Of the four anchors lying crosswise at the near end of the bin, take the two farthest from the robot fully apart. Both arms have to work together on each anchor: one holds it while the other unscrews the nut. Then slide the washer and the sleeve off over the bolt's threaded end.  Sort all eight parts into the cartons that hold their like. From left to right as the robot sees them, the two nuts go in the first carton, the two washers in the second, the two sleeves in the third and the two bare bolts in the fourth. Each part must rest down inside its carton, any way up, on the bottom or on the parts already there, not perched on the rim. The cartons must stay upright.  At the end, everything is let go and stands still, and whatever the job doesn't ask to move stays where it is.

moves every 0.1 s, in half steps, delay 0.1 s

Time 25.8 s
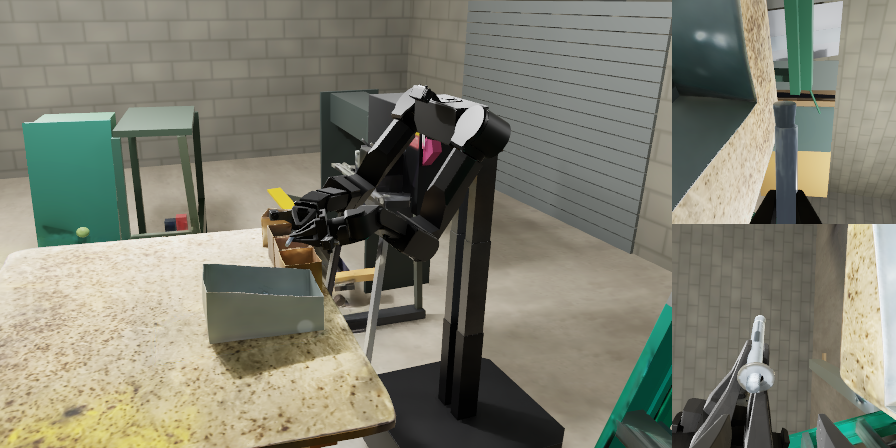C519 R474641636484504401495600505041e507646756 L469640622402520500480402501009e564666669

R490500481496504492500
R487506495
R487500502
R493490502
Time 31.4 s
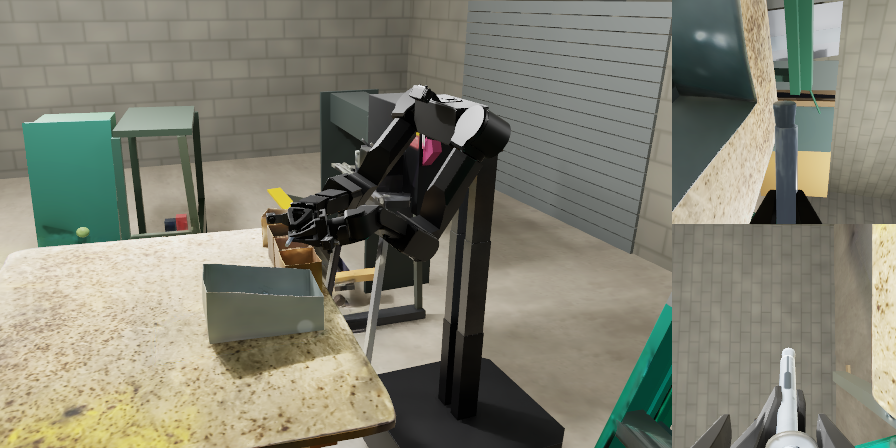C519 R471638626480499402500600499034e507642746 L469640622402520500480402501009e564666669

R502504501500500500473
R502500501500500500480
R500500500500500500480
R500498500500500500480
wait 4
R501500503
R502500507
R505500517
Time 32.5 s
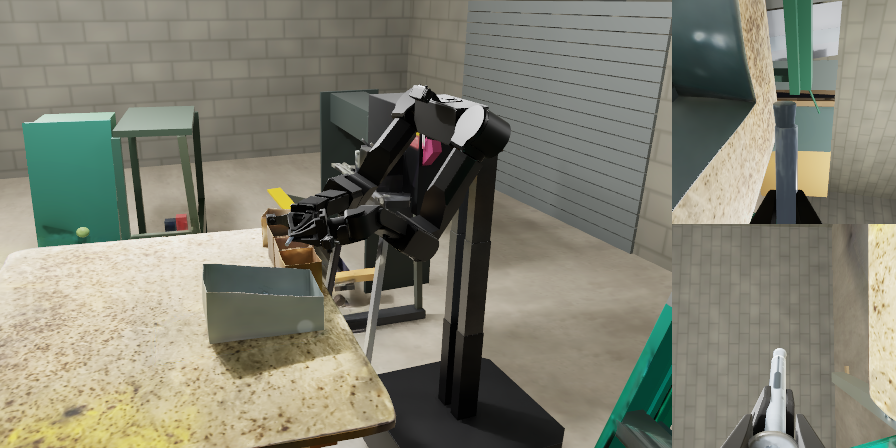C519 R471639626480500402500600500020e508643746 L469640622402520500480402502009e564666668

R507498524 Le514502486
R508502543509496499490 Le515504482
R509504558519494500490
R503510582539490503490 L504502495
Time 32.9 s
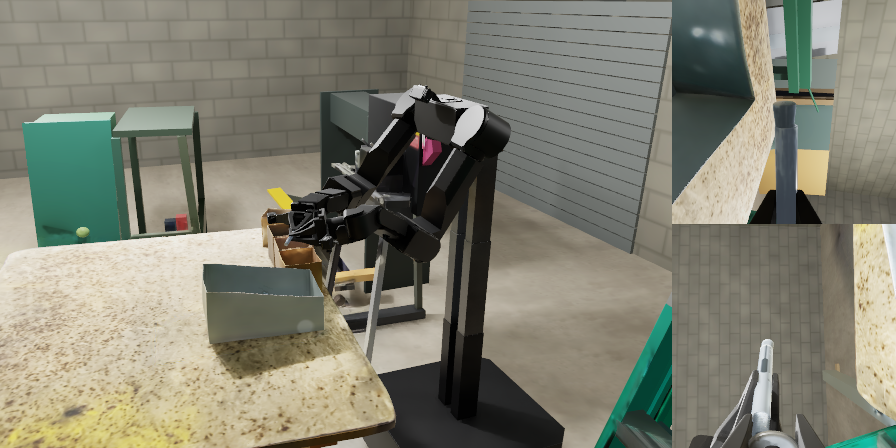C519 R471641633480507402501600507020e506643752 L469640622402520501480402501009e565666667

R502514592559484502490
R496498590565482508490
R485472578562482511490e435414522 Le517504481
R495486575565478508490e441402505 L501500503489502502493e526506473
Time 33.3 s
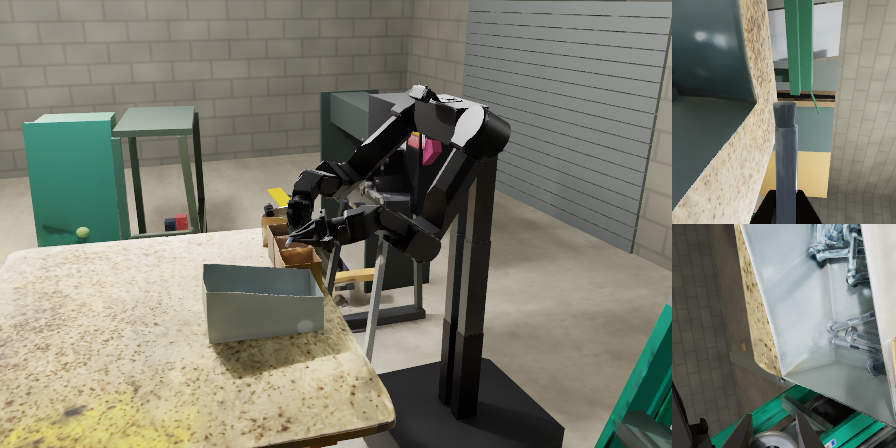C519 R470651653489551415500586551020e496635765 L469640622402520500480402500009e566666666

R497508582571480504490 L502498507474506501493
R484516594578480506490 L500500517454510503493
R467514599580484509490 L498496523433514504493
R469526595573488509490 L500504523425518501493
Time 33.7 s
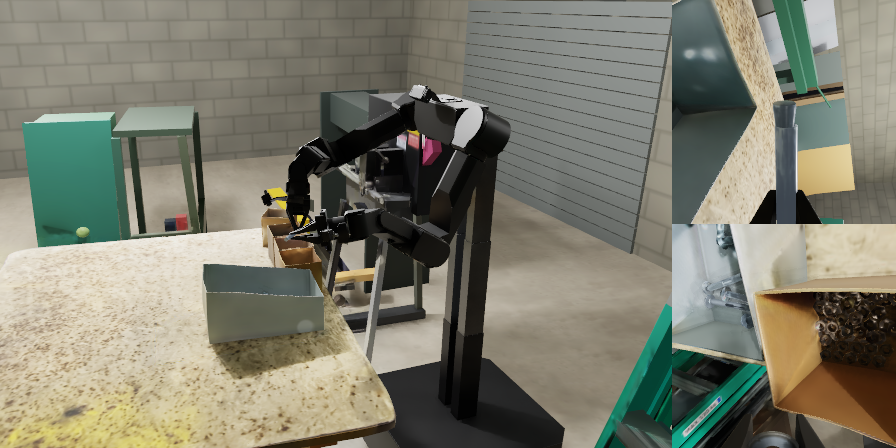C519 R471655670502587451488549587020e485613764 L469639623401517500484405527009e572667660

R469534595565488508490 L500508523426518499493
R476550593551492505490 L498508525423518501493
R470560591540496508490 L497508527423520502493
R481574565522498504490 L498514525425518501493
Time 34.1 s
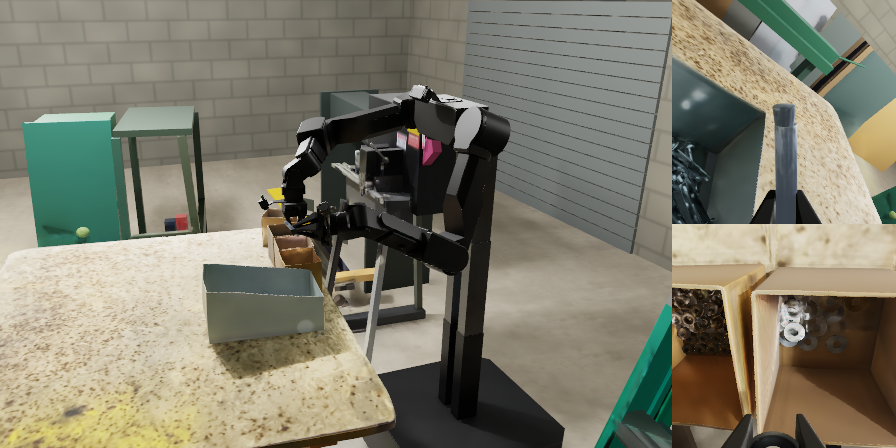C519 R468664689502600491479509597020e482595760 L469636628401514502493437578009e582666648

R482582540511500504490 L498514518428516500493
R497588516 L498512525429520503493
R504594508e517574489 L498510525431520503493
R504576499e515564486 L496510528428524506493
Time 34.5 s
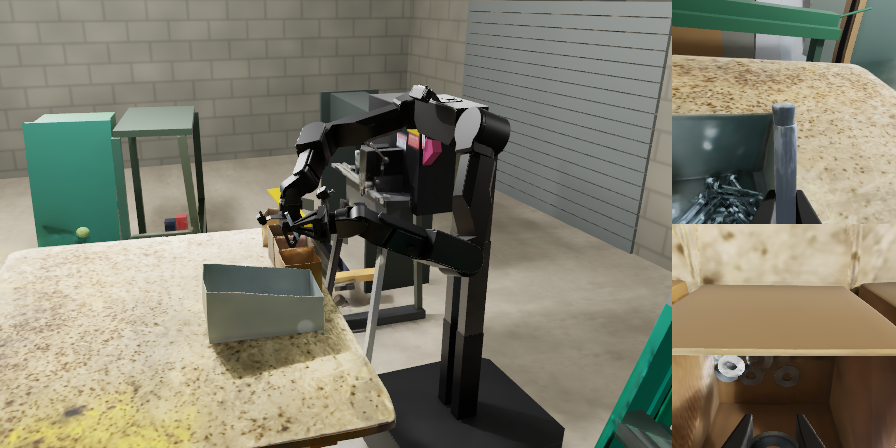C519 R464679697498600499478501598020e483601761 L469637633401514507506490599009e589660635

R512564489 L493508538426530512493
R509534480 L491504537430530513493
R507518479 L492502535434530513493
R504506482 L494502540430532513493
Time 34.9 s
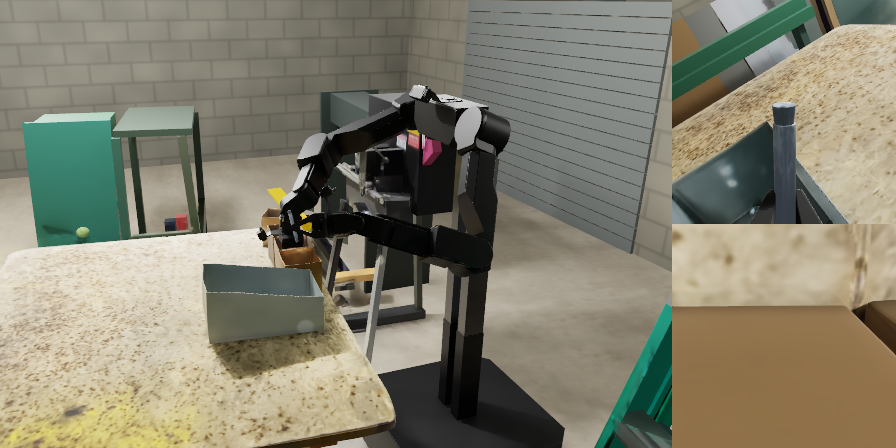C519 R464691699500600500479500598020e485610761 L469640641403513519523545586009e591652624

R506502483 L494502540427534515493
R509500482498498499514 L495500543431536514493
R509500482498498499508 L495498543434534513493
R509484482498498499506 L495496543434532513493
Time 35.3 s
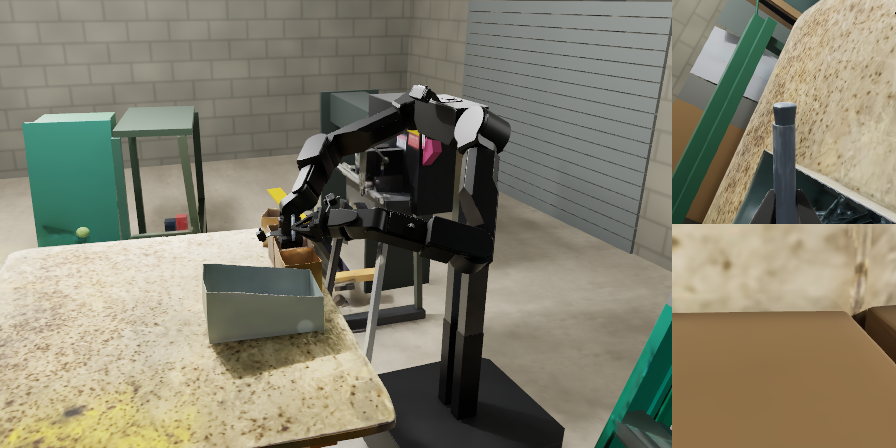C519 R464691699499600500480500598024e485610760 L469644648407519532532584544009e588642615

R509468486 L497492550433534515493
R503422491 L500488542454528511493
R499380491 L501488532474518508493
R488364485483500505507 L500490517490510505493e492494499
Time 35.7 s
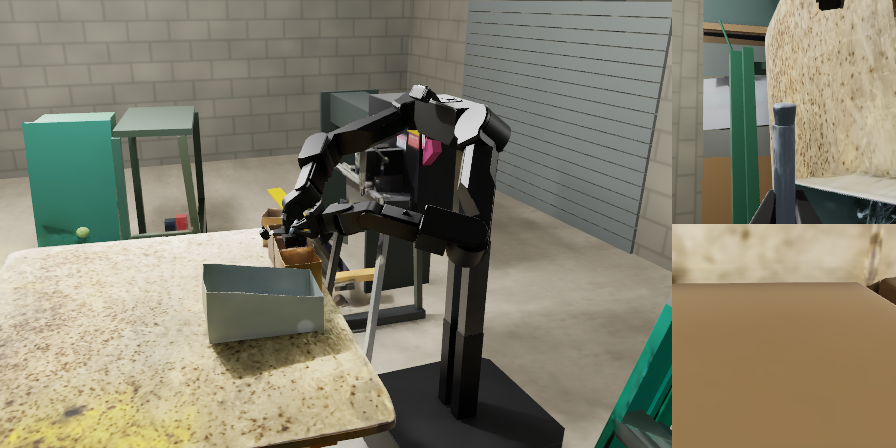C519 R467685697502600501479499598028e484608761 L468645655412528538531595500009e583634610

R490384492473504505507 L500488513499506502493
R508420490453510500505 L497486509
R519442481437510499500 L499486510
R533460478428512494500e534636607 L499486510503504503493
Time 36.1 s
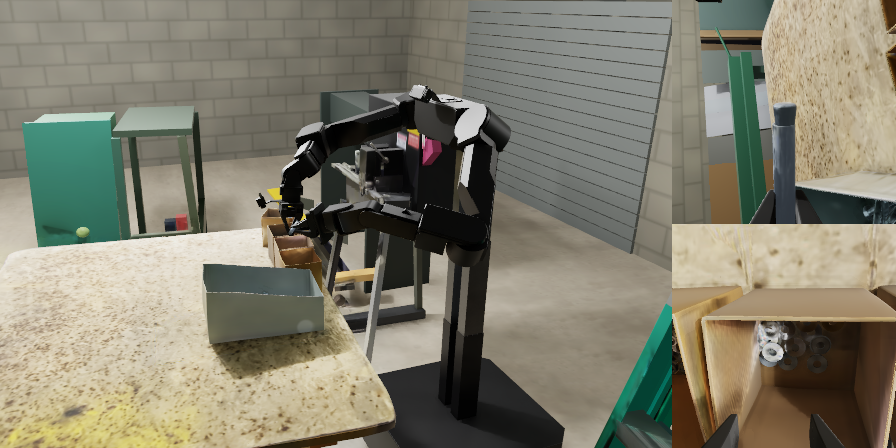C519 R465664692496597476484523596034e483604771 L468646655413530539530595495009e582633610

R534466482428512494500e555650591 L499486510
R533456473421512495500 L497488508
R528446474418514499500 L498490506
R524450481422516498500 L497492503
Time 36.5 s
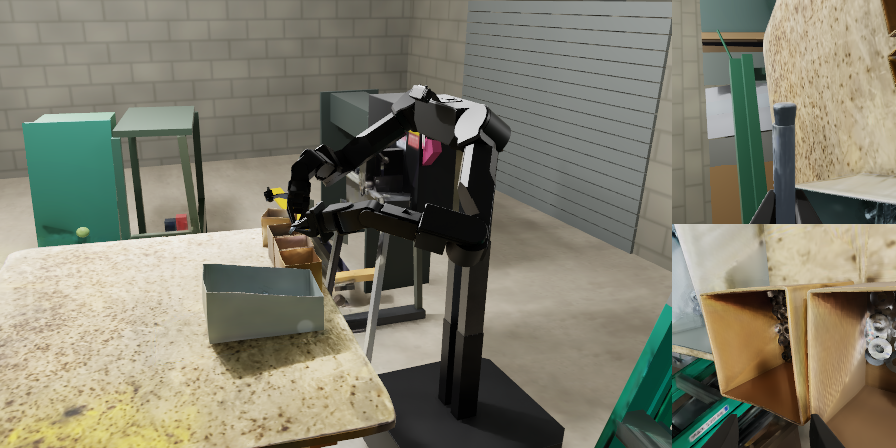C519 R470656686493571430493569572034e493632788 L469645656413529540530595495009e582633610

R527458484427516496500 L499496504
R520456473429514498500
R524452457427512497500
R514466450443510495500e581570446
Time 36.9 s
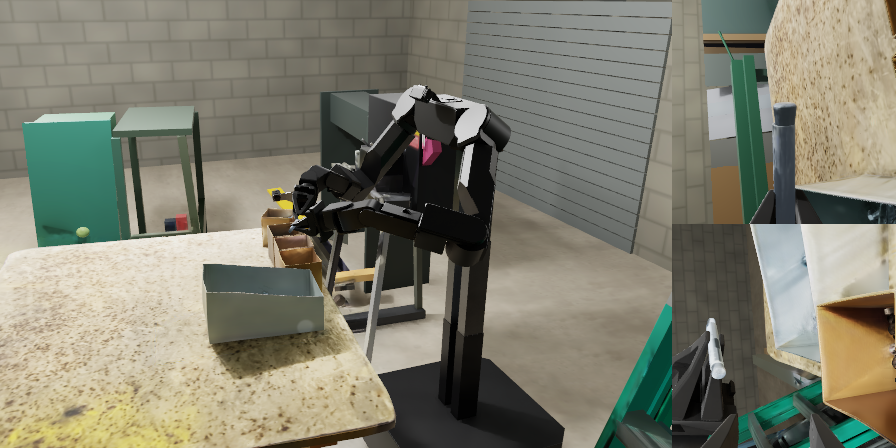C519 R472647682483526405497596527034e512654792 L468645656413529540530595495009e582633610

R496486450460508492500e557548435
R488496462480506495500
R491504478494502498500
R494504494
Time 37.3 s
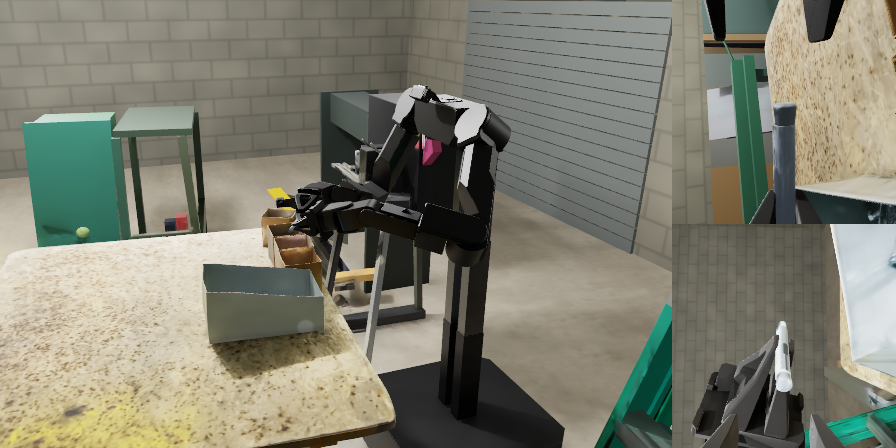C519 R473643673480502402500600502034e523663783 L468645656413529540530595495009e582633610

R497502497
R499496497
R499494497
R499496497
R499494497
R499496497
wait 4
R500498494
R497498490
R493498483498502499500
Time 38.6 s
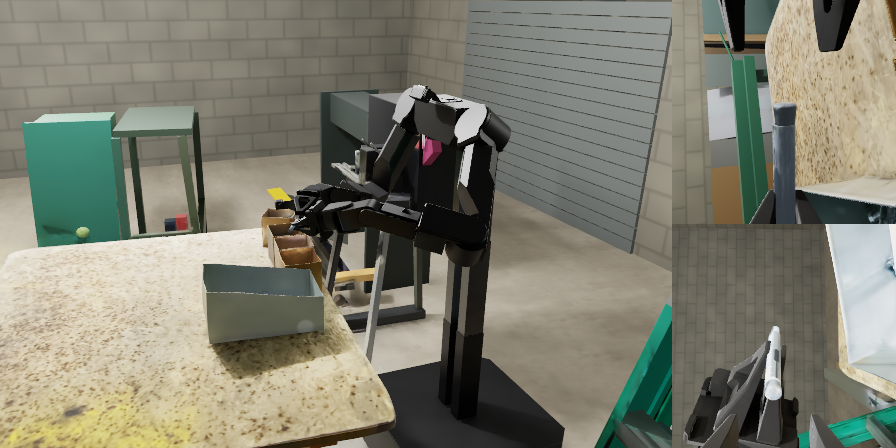C519 R473644672479502402501600502034e523663782 L468644656413529540530595495009e582633610

R489496477
R489494471
R487492472497500503500
R491494478
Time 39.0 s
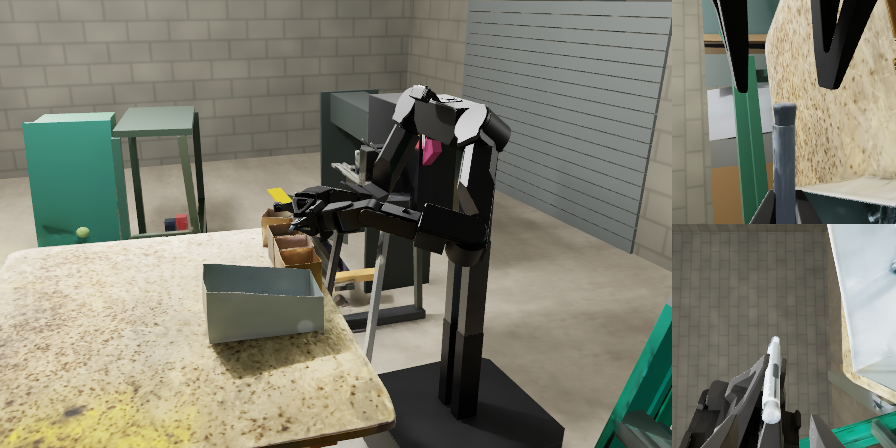C519 R471644668478500402501600500034e522663779 L468644656413529540530595495009e582633610

R495502485
R498498493
R499494496
R499492496
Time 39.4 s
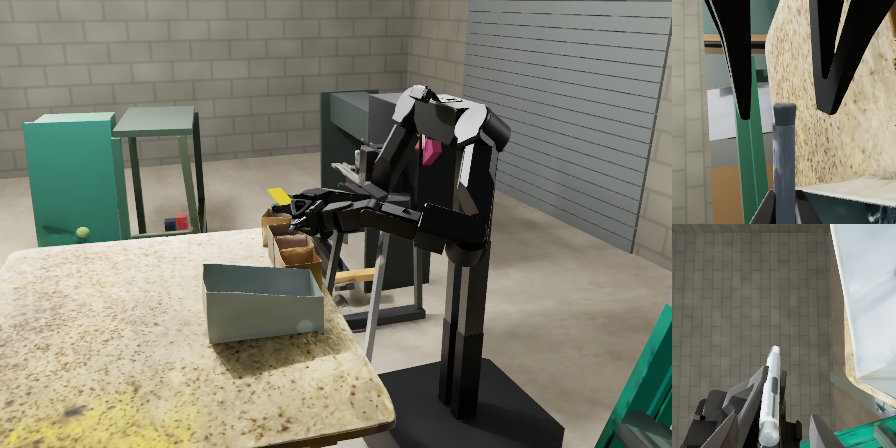C519 R470645667478500402501600500034e522662776 L468644656413529540530595495009e582633610

R499494496
R499494496
R501494498
hold
hold
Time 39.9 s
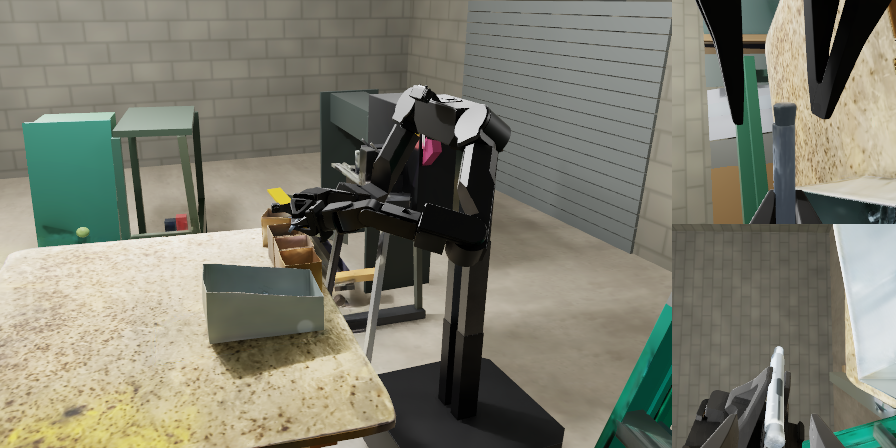C519 R470644666479500402500600500034e521662776 L468644656413529540530595495009e582633610

hold
R500498500500500500465
R500498500500500500465
R500498500500500500479
R500498500500500500491
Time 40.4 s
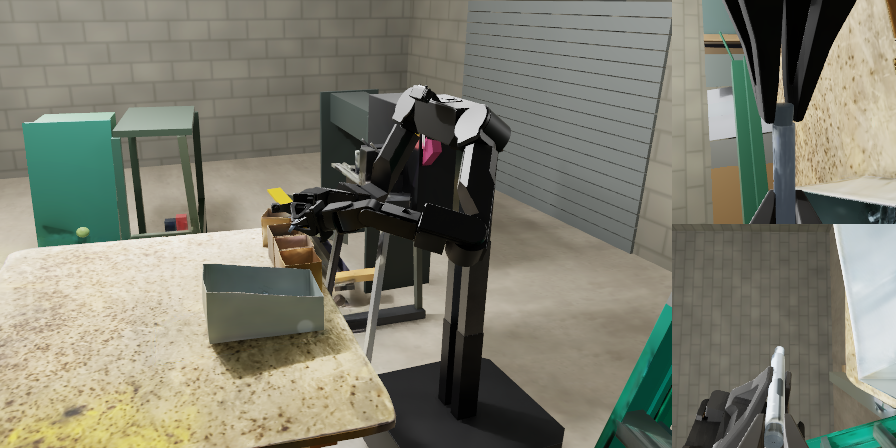C519 R470644666479500402500600500009e521662776 L468644656413529540529595495009e582633610

R500498500500500500492
R500500500500500500492
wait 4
R501500504
R501500509
R504500525
R507500541
R513498564
R519504583 L499500496
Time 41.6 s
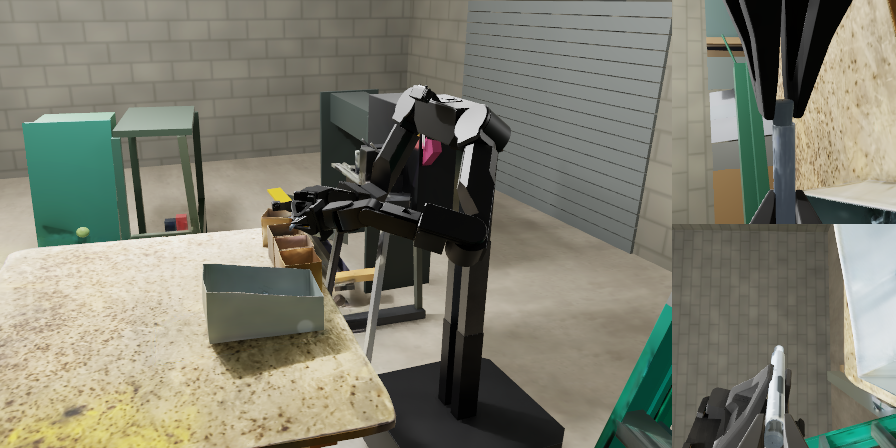C519 R471643670479500402500600500009e522662780 L469643657413528542528596496009e582633610

R520506594
R517504595502502501492
R506504604515506501492
R495506611525510502492
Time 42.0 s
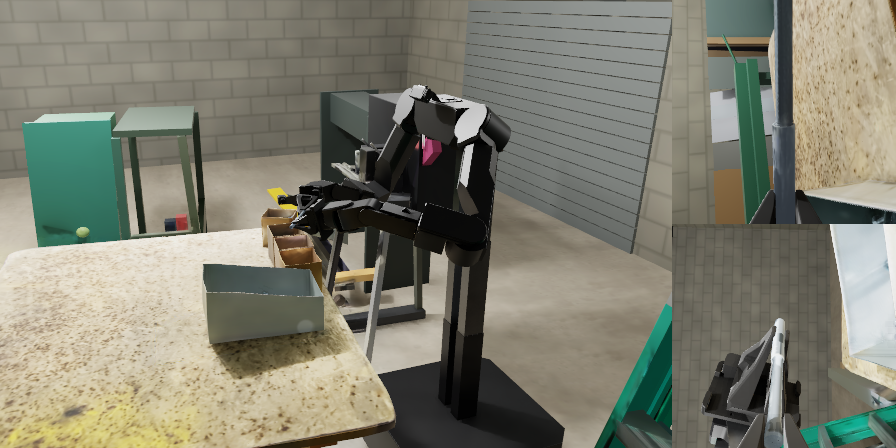C519 R475643683479501402500600501009e525663792 L469644657413528541529596495009e582633610

R476506629538518505492e499472599
R469510642551520505492e488458602
R470494644554520510492 L497504516501496492493
R468490644554520510492 L492510535500492481493
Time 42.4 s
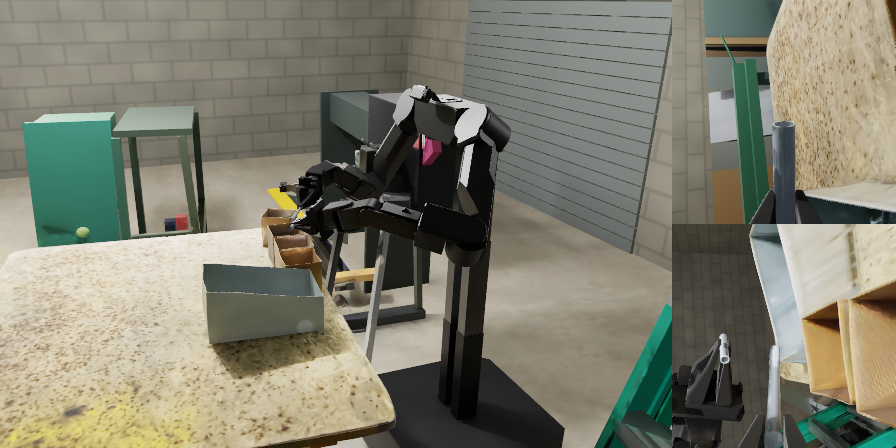C519 R471648707470532410503595532009e524657809 L469645657413530540531595495009e581633611

R461478635550518514492 L484512581503488467493
R464480627550516514492 L480510616503486456493
R467490630554516510492 L472504645504486453493
R470496634554516509492 L468506646505482449493
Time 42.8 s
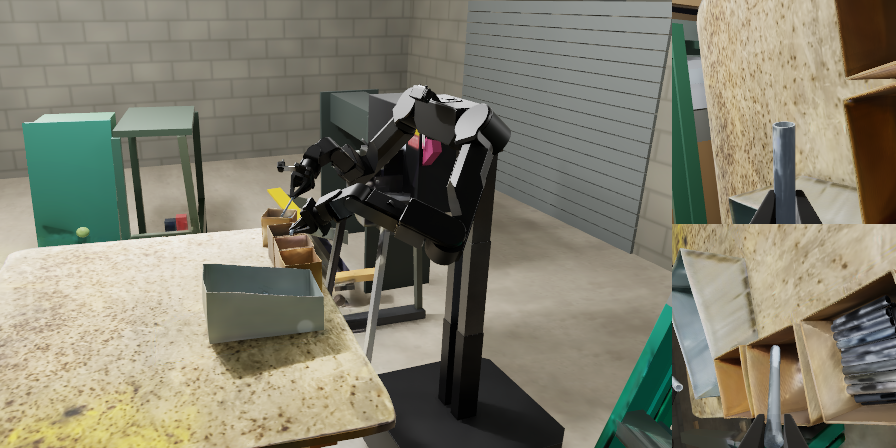C519 R462647737455563436506573568009e517640827 L466651674424560526562578501009e564638624

R467504637544514507492 L464518638505478443493
R467510637532510505492 L466534628505476438493
R473538620519508500492e551462571 L466542620506476441493
R476560604510508497492e560490557 L473548613505478443493
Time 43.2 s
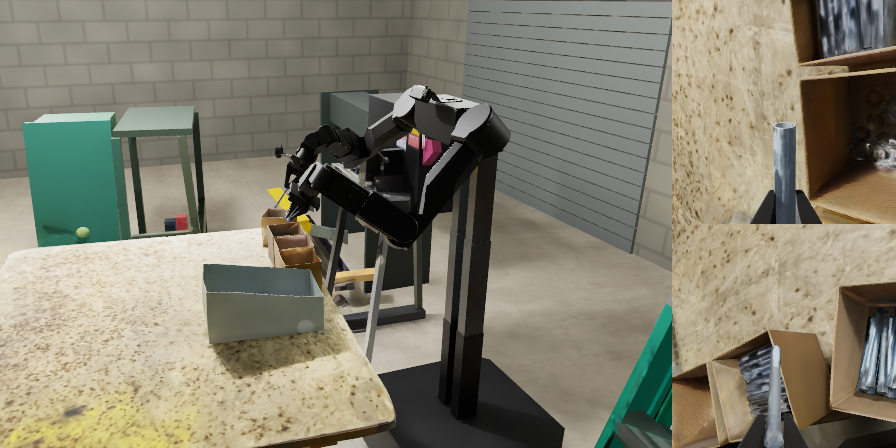C519 R456646757448572453506558581009e516627839 L461653697446582517584552513009e543642649

R491596567503506492492 L477562607502484452493e430448571
R495602543504506495492 L480570612499490461493e438442563
R497588533506506496492 L487586572492496476493
R501574522504504495492 L491594554497498484493
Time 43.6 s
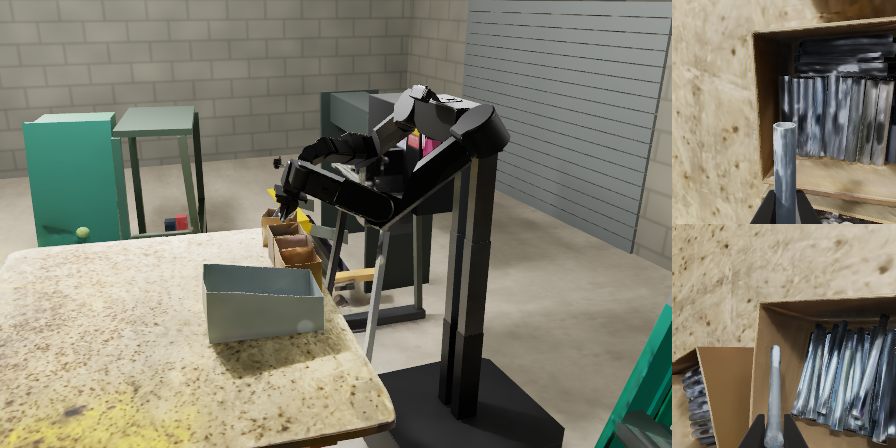C519 R454661766448573455508556582009e525628845 L455662718468594515593528524009e530634665

R503548510 L500592517498498489493e489486513
R507538509502504494492 L503584497497498490493e492486497
R506522508 L502550488495500496493
R506518506 L496530475492496497493
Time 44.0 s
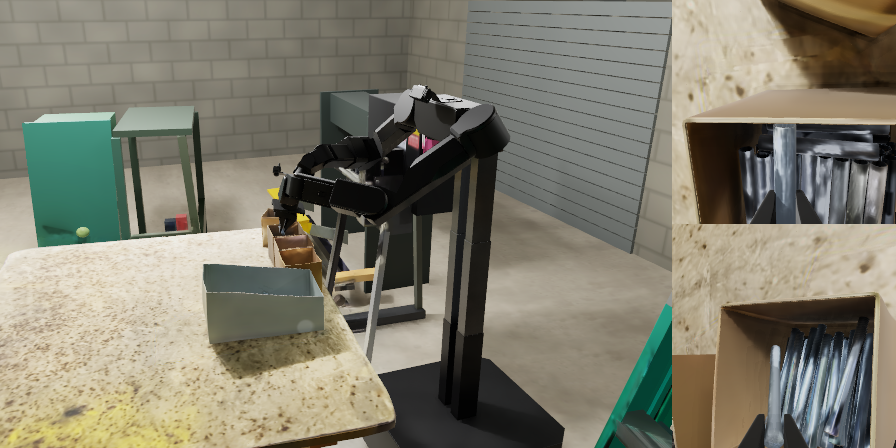C519 R453667768447573456509556582009e526630845 L455677726474595516594522524009e527632670

R506516506 L498518480
R506516506 L501512485
R506516506501500496514 L502510488498500499514
R506516506501500496512 L501510490498500499511
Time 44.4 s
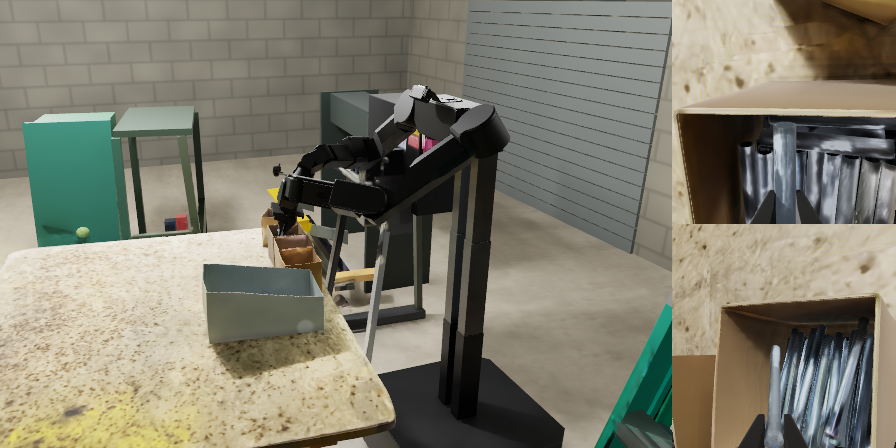C519 R453667768447573456509556582009e526631845 L454678725474595515594522525009e526631670

R506514506501500496510 L500510487496500499509
R503508503 L501510485
R501504503 L500508487
L501504492
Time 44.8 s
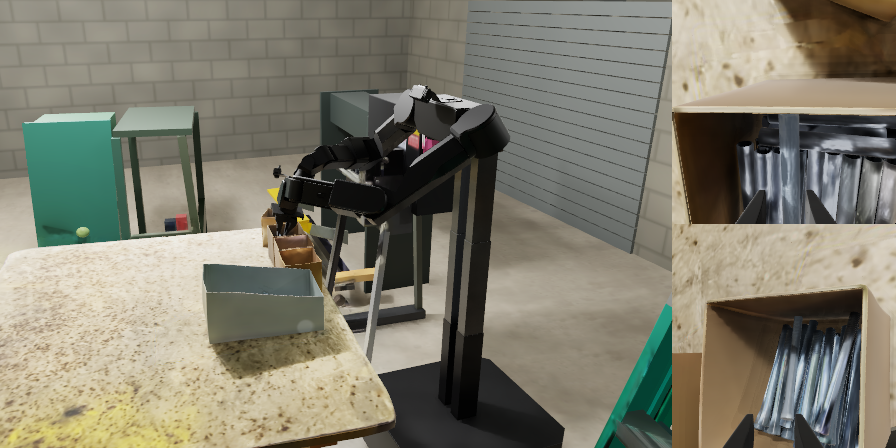C519 R454669768448574457510555583019e527631845 L454679724474595514594522525018e526631670

R503490503 L504486495
R505478504 L508470494
R508448507 L515440493e504492465
R512418508 L519414488505500504500e504486453
